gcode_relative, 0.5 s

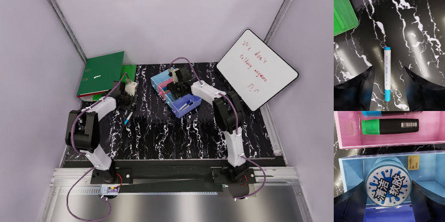R 458 -42 71, 51 34 -79, 54 -84 -2, 62. L 383 235 59, 53 -21 -82, -38 -93 -1, 44. Camera -193 -18 955, 52 4 -85, 0 -100 -4

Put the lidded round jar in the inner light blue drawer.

T1 G91 G1 X0.8 Y-0.2 Z-13.3 A-1.3 B1.4 C-0.2 S20.8
T2 G91 G1 X0.0 Y0.0 Z0.0 A0.0 B0.0 C0.0 S44.2
